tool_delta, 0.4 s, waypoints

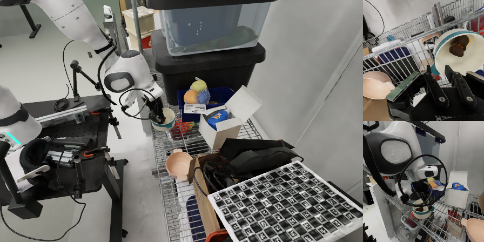R -97 684 679, 26 96 -3, 13 0 99, 36. Camera 776, 0 72 70, 100 0 0

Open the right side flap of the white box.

R409473434497479474501
